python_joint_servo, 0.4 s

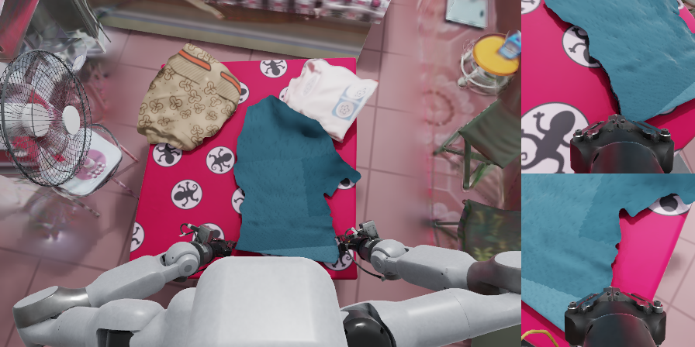R joints -139 -14 42 114 86 -1 9, 277 -299 15, 32 30 -90, 39 -91 -16, 0. L joints 56 -34 31 -122 -74 30 -29, 252 67 15, 28 -45 -85, -47 -84 29, 0. Camera 79 -30 1277, 33 1 -94, 1 -100 0
right.servo_j([-2.422, -0.246, 0.735, 1.989, 1.499, -0.014, 0.161])
right.gripper.move(0.000)
left.servo_j([0.977, -0.586, 0.539, -2.126, -1.283, 0.525, -0.501])
left.gripper.move(0.000)

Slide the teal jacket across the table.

right.servo_j([-2.574, -0.364, 0.821, 2.121, 1.578, 0.054, 0.358])
left.servo_j([0.963, -0.453, 0.548, -2.147, -1.318, 0.474, -0.468])
